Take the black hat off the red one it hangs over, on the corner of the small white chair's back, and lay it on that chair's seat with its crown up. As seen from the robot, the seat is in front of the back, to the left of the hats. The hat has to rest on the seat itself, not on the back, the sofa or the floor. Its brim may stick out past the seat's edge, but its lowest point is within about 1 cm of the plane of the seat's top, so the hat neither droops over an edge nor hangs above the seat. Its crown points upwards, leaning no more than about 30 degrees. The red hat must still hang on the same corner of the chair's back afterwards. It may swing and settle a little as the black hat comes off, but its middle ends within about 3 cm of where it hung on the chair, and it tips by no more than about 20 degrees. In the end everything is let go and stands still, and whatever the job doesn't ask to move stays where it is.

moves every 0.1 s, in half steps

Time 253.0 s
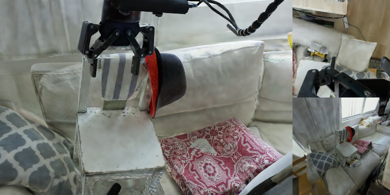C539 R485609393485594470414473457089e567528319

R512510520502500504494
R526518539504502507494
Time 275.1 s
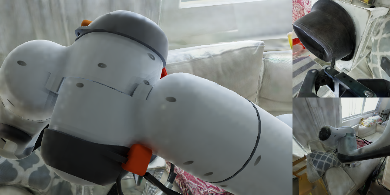C539 R444687439535584542419549469089e490571334

hold
hold
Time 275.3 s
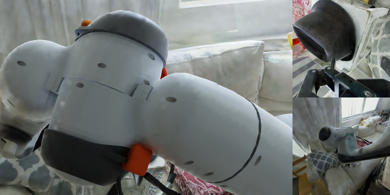C539 R444687439535584542419549469089e490571334

hold
hold
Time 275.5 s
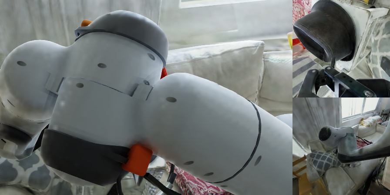C539 R444687439535584542419549469089e490571334

hold
hold
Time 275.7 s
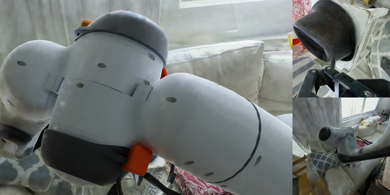C539 R444687439535584542419549469089e490571334

hold
hold
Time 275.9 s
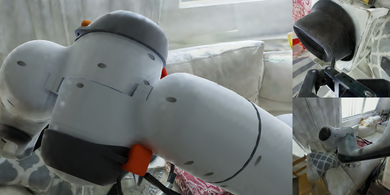C539 R444687439535584542419549469089e490571334

hold
hold
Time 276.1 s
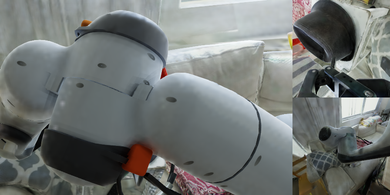C539 R444687439535584542419549469089e490571334

hold
hold
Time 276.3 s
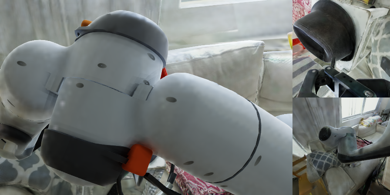C539 R444687439535584542419549469089e490571334

done
